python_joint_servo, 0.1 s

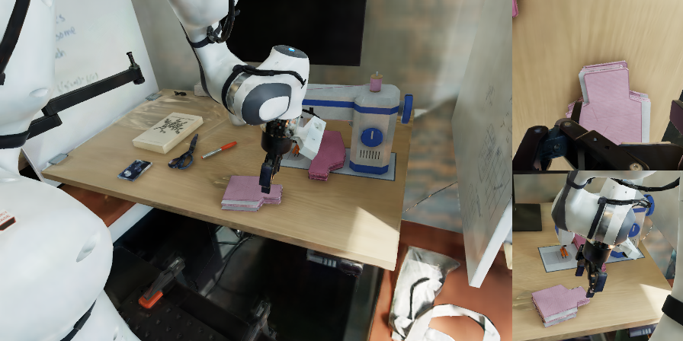R joints 6 30 -1 -126 27 153 -125, 527 64 77, -4 19 -98, -97 -25 -1, 88. Camera -14 -303 610, 64 48 -60, 53 -84 -11
arm.servo_j([0.106, 0.517, -0.023, -2.206, 0.469, 2.665, -2.177])
arm.gripper.move(0.088)

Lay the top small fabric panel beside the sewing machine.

arm.servo_j([0.075, 0.601, 0.001, -2.114, 0.440, 2.622, -2.268])
